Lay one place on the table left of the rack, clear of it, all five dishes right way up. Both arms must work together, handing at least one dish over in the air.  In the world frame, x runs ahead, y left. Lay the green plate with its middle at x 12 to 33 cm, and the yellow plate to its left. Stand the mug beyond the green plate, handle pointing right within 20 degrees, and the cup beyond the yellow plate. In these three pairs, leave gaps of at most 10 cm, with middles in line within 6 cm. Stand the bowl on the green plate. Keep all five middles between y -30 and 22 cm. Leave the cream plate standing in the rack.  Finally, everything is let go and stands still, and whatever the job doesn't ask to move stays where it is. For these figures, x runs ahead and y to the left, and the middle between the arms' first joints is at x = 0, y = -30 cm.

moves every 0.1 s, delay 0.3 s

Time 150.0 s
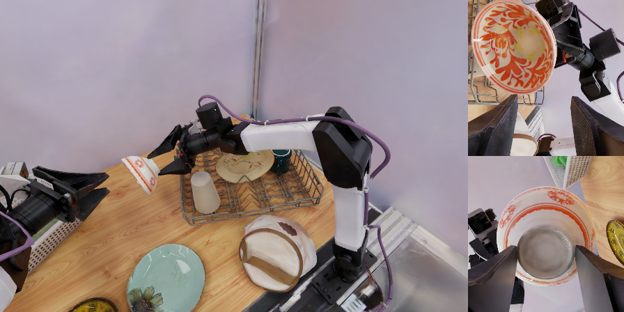C543 R445610364405531493531594484049 L426598339533515593530405504046

R498500501 L504498498
R498503503 L502501499
R498503504 L500503499
R498503503 L499503500
R498503503 L499503500
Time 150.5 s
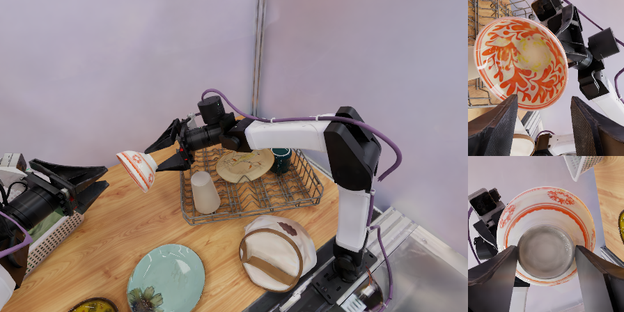C543 R446603360404525489527595487049 L428594339537509592531405497046

R498504503 L499503500
R498505503 L499503500
R499507503 L499503500
R499507503 L499503500
R499507502 L499503500
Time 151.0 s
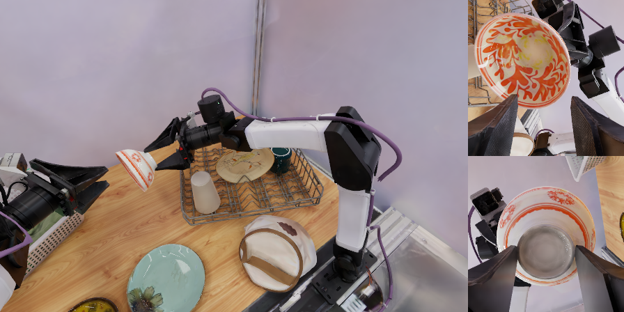C543 R446602360404524489526596487049 L428594339538509592531405497046

R499507502 L499503500
R499504502 L499503500
R500501502 L499503500
L499503500
L500503500
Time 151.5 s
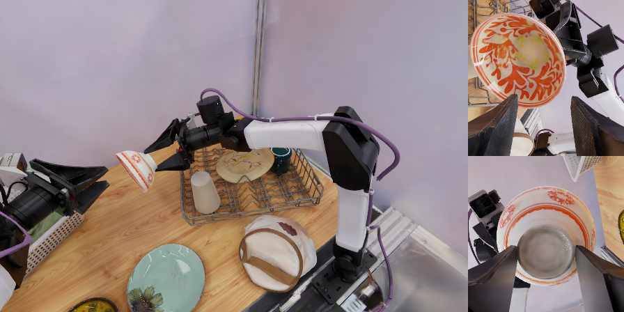C543 R446604360404526489527595486049 L428594339538509592531405497046

L500503500
L500503500
L505504509500499499500
L511504519501500497500
L518503526502500497500
L521498529503500498500
L518491526504498500500
L515483523506497501500
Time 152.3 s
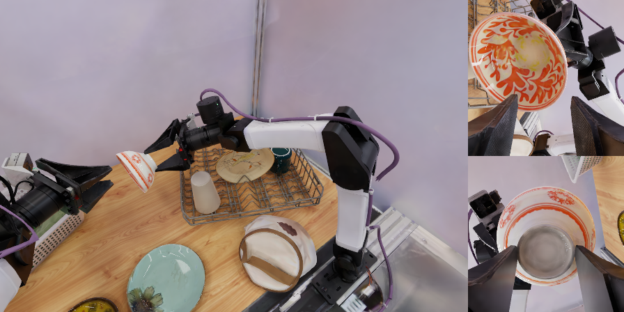C543 R446604360404526489528595486049 L430596342538510592529404499046

L511478519507498502500
L508474516508499503500
L506472512509499503500
L506472509509500503500
R500502499 L506473506509501503460
